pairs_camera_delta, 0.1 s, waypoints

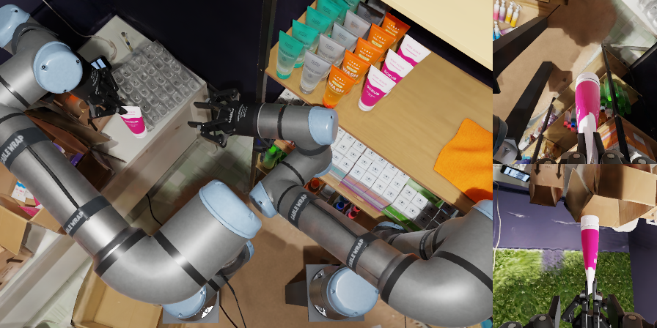R -117 -114 962, -91 -12 39, -25 92 -30, 48. L -296 -131 980, 38 36 85, 0 -92 38, 10. Camera 1463, 1 -31 -95

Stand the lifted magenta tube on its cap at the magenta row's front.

R: position x=-3 y=-1 z=+1 rotation rx=+0.1 ry=-0.2 rz=-0.4 grip=+1 | L: position x=+91 y=-10 z=-28 rotation rx=+0.0 ry=+2.7 rz=+10.0 grip=-10
